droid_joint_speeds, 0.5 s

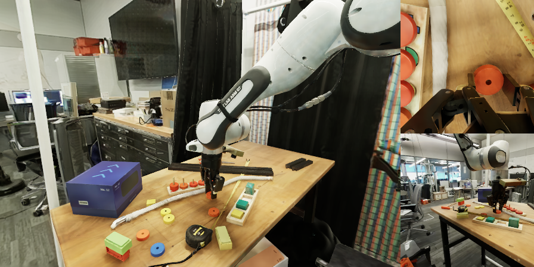R joints -5 15 5 -122 0 138 -75, 574 3 29, 2 1 -100, -96 27 -2, 36. Camera 115 474 432, 71 -66 -25, -68 -73 -3

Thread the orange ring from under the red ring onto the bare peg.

[0.07, 0.38, 0.01, 0.81, -0.04, -0.43, 0.24, 1.00]
